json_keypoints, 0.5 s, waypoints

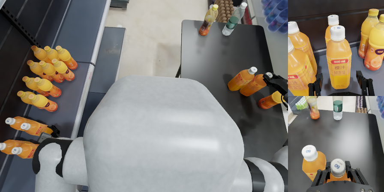R 466 -554 204, 89 19 -42, 21 -98 0, 31. L 81 545 70, 29 93 -24, 96 -29 3, 71. Camera 17 26 894, 37 4 -93, 11 -99 0
{"right": {"points": [359.4, -577.2, 254.6, 460.4, -529.3, 204.1, 471.3, -579.3, 204.3]}, "left": {"points": [46.5, 434.1, 98.4, 124.6, 532.3, 71.1, 37.4, 558.6, 68.2]}}

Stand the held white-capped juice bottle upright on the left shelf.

{"right": {"points": [359.8, -577.7, 254.4, 464.2, -545.0, 204.1, 468.5, -564.5, 204.2]}, "left": {"points": [43.6, 419.5, 102.4, 123.1, 516.6, 74.6, 34.9, 544.0, 71.5]}}
